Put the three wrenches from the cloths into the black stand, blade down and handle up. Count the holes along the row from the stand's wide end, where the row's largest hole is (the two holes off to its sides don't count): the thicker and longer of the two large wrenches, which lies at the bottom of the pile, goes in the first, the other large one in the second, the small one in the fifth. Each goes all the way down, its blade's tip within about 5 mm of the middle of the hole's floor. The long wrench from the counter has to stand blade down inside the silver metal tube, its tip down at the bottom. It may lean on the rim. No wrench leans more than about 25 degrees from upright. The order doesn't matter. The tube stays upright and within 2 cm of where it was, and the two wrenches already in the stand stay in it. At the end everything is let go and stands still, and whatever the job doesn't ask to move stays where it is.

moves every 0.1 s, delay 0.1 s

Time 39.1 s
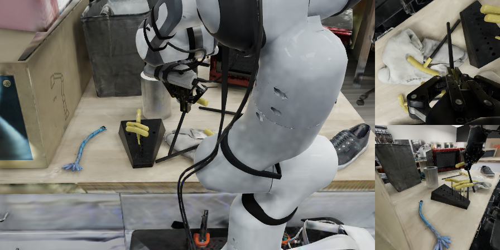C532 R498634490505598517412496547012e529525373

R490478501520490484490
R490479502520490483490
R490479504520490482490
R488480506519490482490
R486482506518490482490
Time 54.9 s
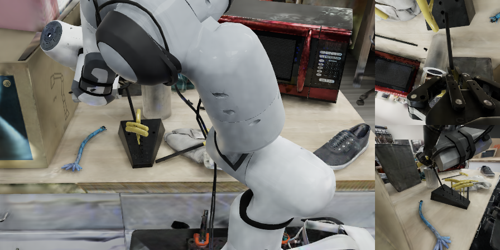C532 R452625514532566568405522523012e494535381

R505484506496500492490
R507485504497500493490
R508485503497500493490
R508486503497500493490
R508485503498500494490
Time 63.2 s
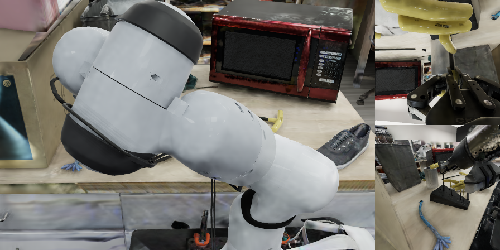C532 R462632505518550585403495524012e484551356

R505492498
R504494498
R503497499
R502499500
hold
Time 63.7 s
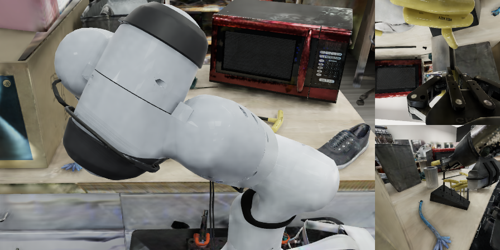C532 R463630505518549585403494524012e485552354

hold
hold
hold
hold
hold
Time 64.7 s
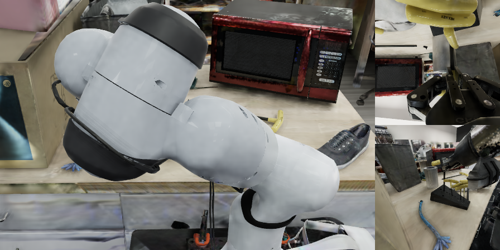C532 R463630505518549585403496523012e485552354

hold
R497502500
R494504500
R493508500
R493511500
R493510500
R494510500
R494510500
R494510500
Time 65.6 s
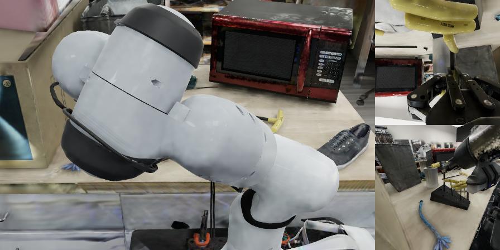C532 R463632505519549585403498523012e484552355

R495509500501500503490
R495508500502500503490
R495506501502500504490
R494505501502500504490
R494503501502499503490
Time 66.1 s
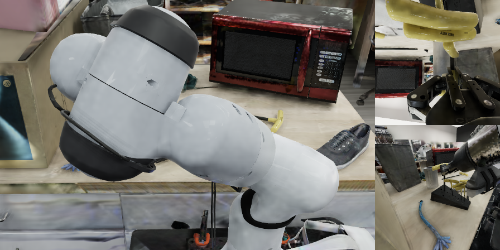C532 R463634504520550584403498524012e483553356

R494502501502499503490
R494502501502499503490
R494502501502499504490
R494501501502499503490
R495501501
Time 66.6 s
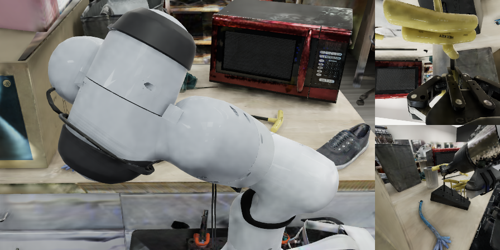C532 R462635505519549585403497523012e482554355

R497500500
hold
hold
hold
hold
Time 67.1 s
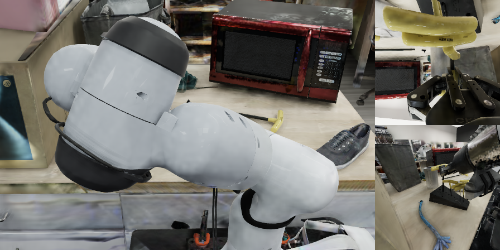C532 R461635505518548586403495523012e480556355

hold
R501500499499500500514
R501500499499500500511
R501500499499500500511
hold
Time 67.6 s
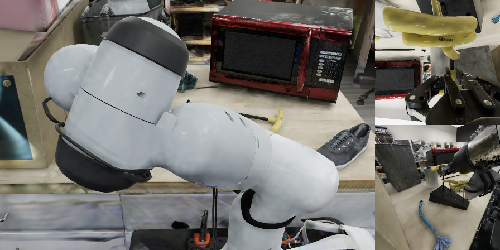C532 R461635505518548586403495523021e481556355

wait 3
R500501498
R500502498
R500501498
R501501499
R498493486
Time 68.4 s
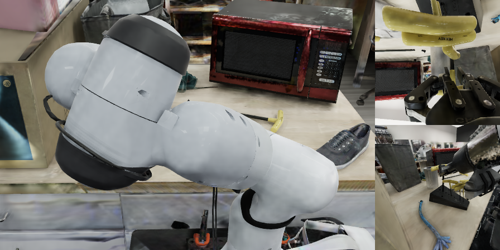C532 R461635505517549586403494523023e481555354

R495486474
R496487475
R500488470498501501500
R505490470497502503500
R514496474494503509500
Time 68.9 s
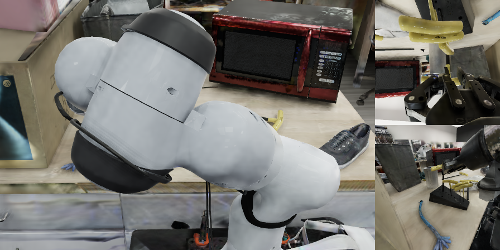C532 R459631498515549586402493521023e489551349

R520502477490503513500
R527509482487503517500
R529514484485502520500
R528518485483502521500
R527519485483502522500
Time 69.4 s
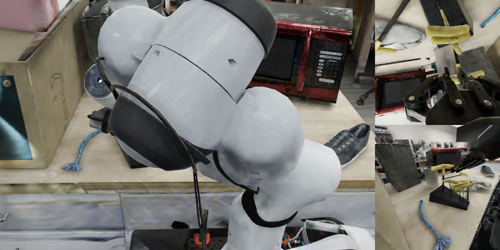C532 R467630491508561579406479526023e504542349

R525518486482502522500
R524517487482502522500
R523516489482503521500
R523516491482503521500
R522515492482504520500
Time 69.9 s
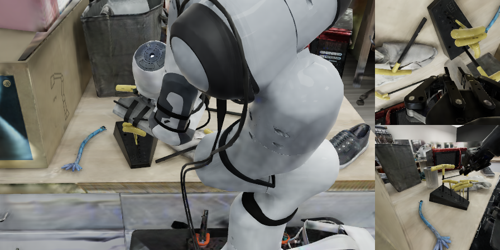C532 R478636487495576565414464535023e521531359

R522513493482504520500
R522512494481505519500
R524510495481506518500e573503526
R525509497480506517500
R524507498480506516500
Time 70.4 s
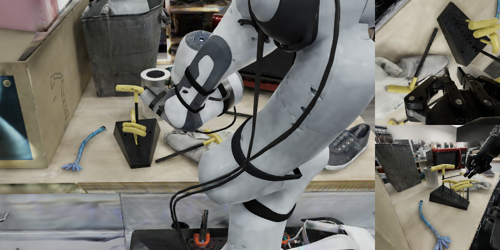C532 R489643485479586546426455550023e546525374

R523503501479506516500
R522499504479506516500
R521497505479507515500
R520497506478507515500
R520497508478506514500
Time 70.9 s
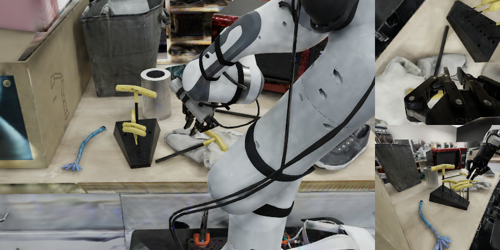C532 R501650485467591524439460568023e564529383

R519497510477506514500
R520498513477506513500
R521499516476506511500
R521500517476506509500
R519500518478505507500
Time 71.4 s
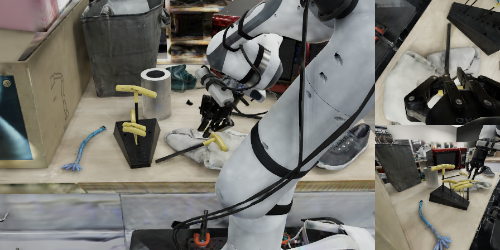C532 R511653487454589501451474583023e570531391

R515499517482504505500
R512498515485503503500
R509497512487502502500
R507496509488502502500
R506495508489501503500
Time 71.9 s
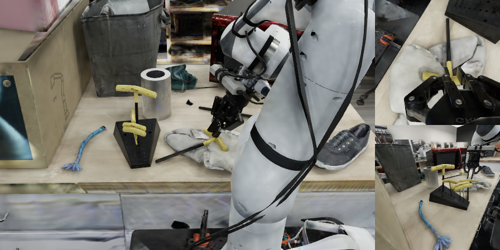C532 R518656491448584485457490590023e564530405

R504494507490502503500
R503493506490502504500e510508516
R502494505489503504500
R500494504490503503500
R497494503492502503500
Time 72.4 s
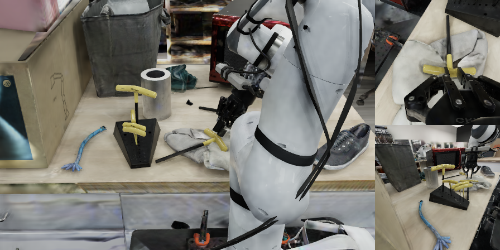C532 R522657494447582477458498591023e563531412

R495494501494502503500
R494494500494502503500
R494494499495502502500
R494494499495501502500
R495495500496501502500
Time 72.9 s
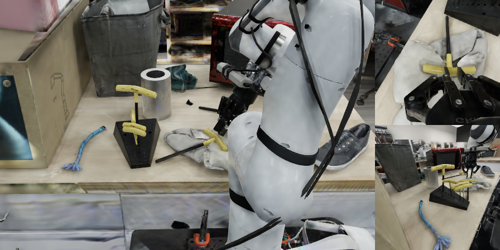C532 R522656494446580475459501591023e564532413

R496496501497501502500
R498498501
hold
hold
hold
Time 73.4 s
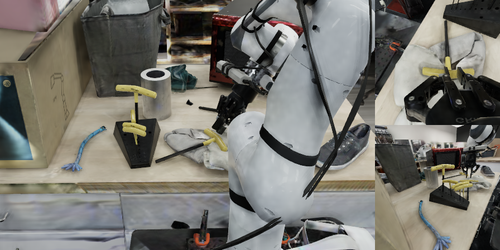C532 R521655494444578473460503592023e567534414

hold
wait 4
R493507496501501497504
R487512492501501495500
R482516490502501494500
R482517491502502494500
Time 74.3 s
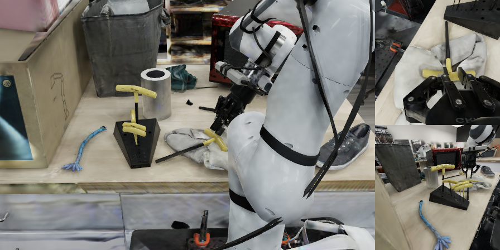C532 R519656493445578472459504591027e567534414

R485517493502502495500
R489516495502503497500
R491515497503503498500
R493515498503503499500
R494514499502503499500
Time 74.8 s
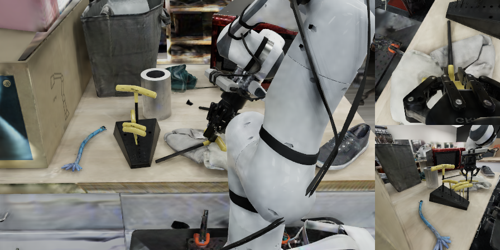C532 R515660490449581472459506591027e564533415

R494513499502503500500
R493513500502503500500
R494511500502503500500
R494510499502503501500
R495509499502503501500
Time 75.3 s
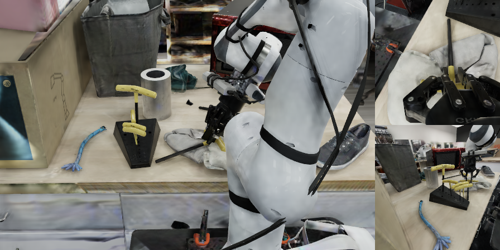C532 R514662490449582472459506591027e564533416

R496508499502502501500
R496508499502502501500
R496508499502502501500
R497507498
R498505498
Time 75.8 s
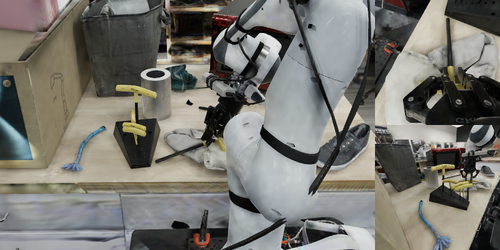C532 R513663490449582474460505592027e564533416

R499503499
R499502499
R499502498
R499502498501500501473
R499502498501500501473
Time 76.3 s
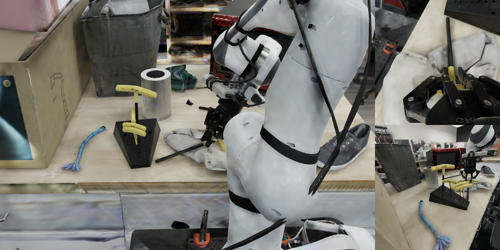C532 R513664490449582474461505592026e564533416

R499502497500500501475
R500502496500499500484
R500501496500499500484
R500501496500499500485
R500501496
R500501496
R500501496
R500501496
R500501496
R500501496
R500501496
R500501496
R500501496
R500495496
R500489496
R500482496
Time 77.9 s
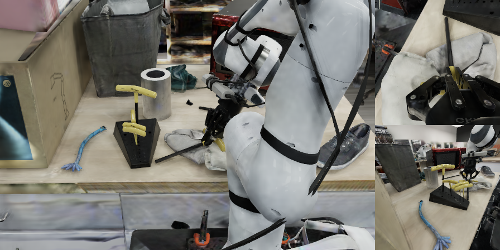C532 R512664490448582475462504593016e564533416

R502477498
R503479500
R504483500
R504487500
R503489499499497500490
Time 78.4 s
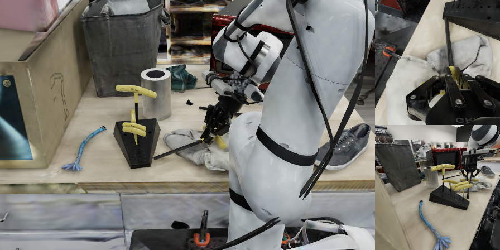C532 R512661489448582477463503593016e562531413

R502489500499497501490
R502489500
R502489502
R501491503
R501494502
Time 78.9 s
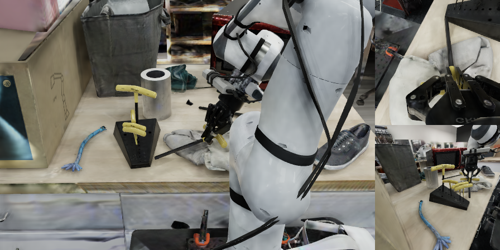C532 R513659489448581475462504592016e561530412

R500498501
hold
hold
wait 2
R499493502503498502490
R499484505507495503490
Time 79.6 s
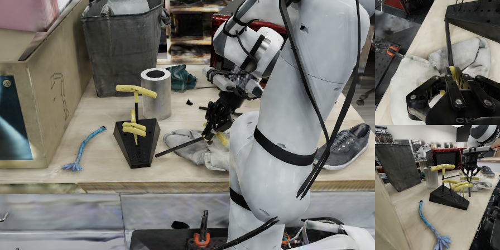C532 R513658489448582475461504592016e560530412

R498480508513491505490
R499479510516488505490
R499481510519486506490
R498482511520485507490
R497483512522485507490
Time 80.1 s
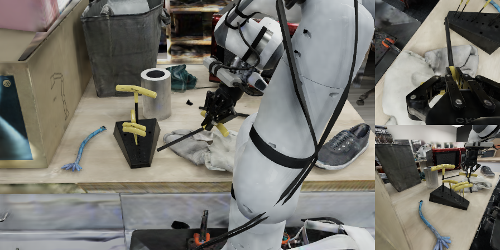C532 R513651493447582480449487585016e561529407

R497483514523485507490
R496482514524485507490
R495481514525485507490
R494481514525485506490
R494480514525485506490
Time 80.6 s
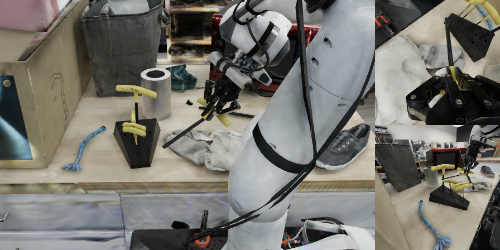C532 R513644497444582489435464567016e569531402

R494480514526485505490
R494480515526485505490
R494479515526486504490
R493479514526486503490
R493478514526486503490
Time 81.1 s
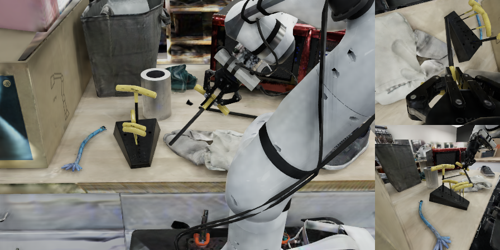C532 R512638502442581500426446540016e578535397

R493478514527485502490
R493478514527485502490
R493478514527486501490
R493477514527486501490
R493477514527486500490
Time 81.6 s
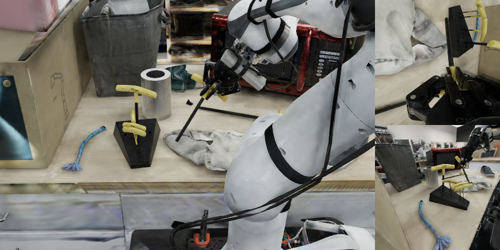C532 R512631507440579511421439508016e585540393

R493477514527486499490
R493476514527486499490
R493476514527487499490
R493475514527487498490
R492475514528487498490e516516492
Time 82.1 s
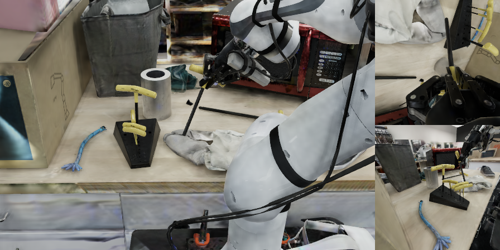C532 R511625512439576522421444476016e590544391

R492475514528487497490
R492475513527487496490
R493476512526488496490
R493479510522490497490
R493481508519492498490
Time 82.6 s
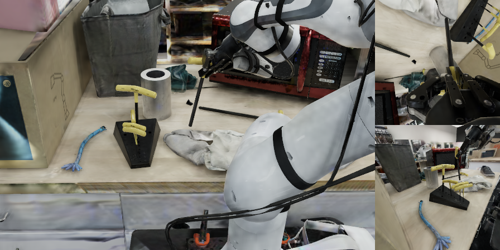C532 R511619516439573532424459450016e593547389

R492485505514495500490
R492488503510498501490
R492490502508499502490
R492491502507500502490
R493492502506500502490
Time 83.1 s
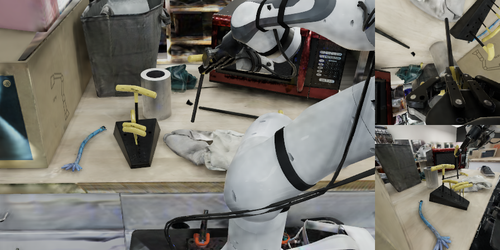C532 R511616517439571535426465442016e595549389

R493492502506500502490
R494493501505500502490
R495494501503500502490
R497496501
R499498501
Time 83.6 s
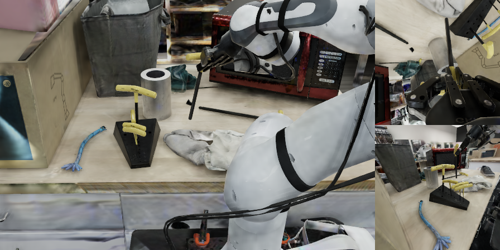C532 R509615518438568538427467440016e596550388

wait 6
R501501501
R501501501
R501501501
R486502502
R471503503
R463504503
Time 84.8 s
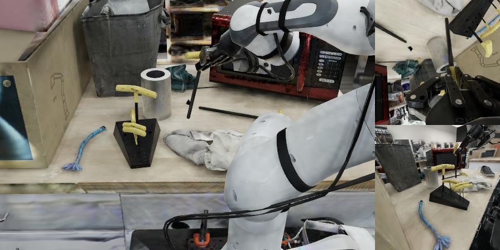C532 R507614518437567538428466440016e596550389

R456506503
R455507503
R460507503498501499490
R460507503
R459507504
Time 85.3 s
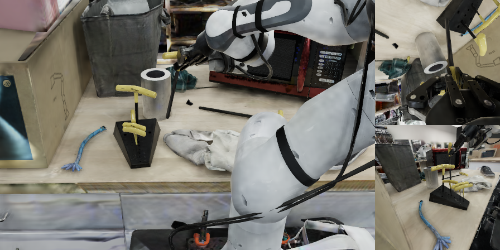C532 R490614518436567537428466439016e591546399

R463506506
R466506507
R471505508498502499490
R476504508498503499490
R480503508
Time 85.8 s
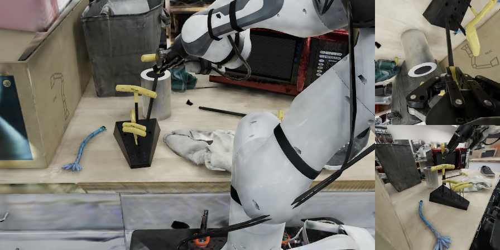C532 R475616517436568536429465439016e583541407

R484502508
R491502507
R494504507
R495505507
R495505506
